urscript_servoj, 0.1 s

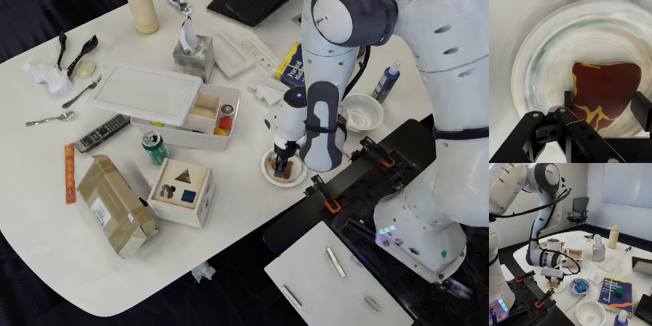R joints 9 47 -6 -145 -30 194 -3, 355 66 14, -3 4 -100, -59 80 5, 61. Camera 60 470 978, 35 -30 -89, -63 -78 1
servoj([0.1504, 0.8265, -0.1061, -2.5378, -0.5255, 3.3800, -0.0609])
rq_move(76)

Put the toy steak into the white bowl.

servoj([0.1224, 0.7564, -0.0907, -2.5758, -0.5396, 3.3434, -0.0653])
rq_move(192)
